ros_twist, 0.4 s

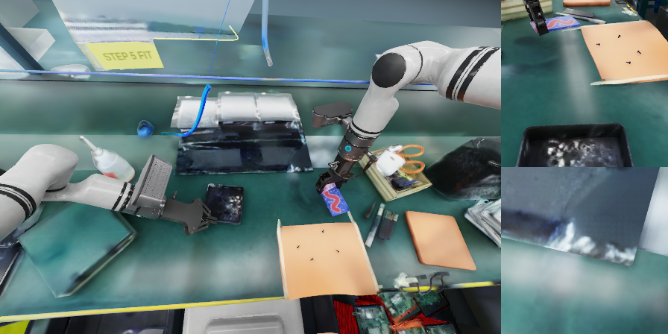R 332 -237 53, -19 -4 -98, 24 -97 0, 53. L 253 94 26, -10 -76 -64, -99 12 0, 2. Camera 135 34 529, 49 -8 -87, -5 -100 7

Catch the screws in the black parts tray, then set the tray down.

right_twist: {linear: {x: 0.000, y: 0.000, z: 0.000}, angular: {x: 0.00, y: 0.00, z: 0.00}}
right_gripper: {position: 0.013}
left_twist: {linear: {x: -0.036, y: 0.003, z: 0.058}, angular: {x: 0.00, y: 0.00, z: 0.00}}
left_gripper: {position: 0.000}
